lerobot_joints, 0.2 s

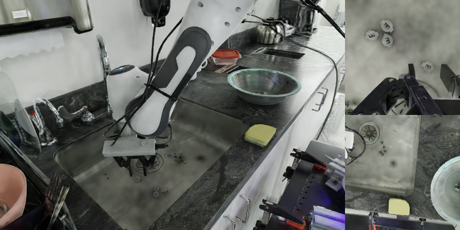R joints 16 45 6 -103 -4 146 77, 595 236 45, -2 2 -100, 82 57 -1, 39. Camera 193 590 572, 50 -69 -52, -82 -57 -3
{"j1.pos": 15.8, "j2.pos": 44.5, "j3.pos": 5.8, "j4.pos": -102.6, "j5.pos": -4.1, "j6.pos": 146.1, "j7.pos": 77.0, "grip.pos": 46}

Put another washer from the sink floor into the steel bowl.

{"j1.pos": 17.2, "j2.pos": 48.0, "j3.pos": 4.4, "j4.pos": -100.2, "j5.pos": -5.3, "j6.pos": 148.1, "j7.pos": 78.2, "grip.pos": 47}
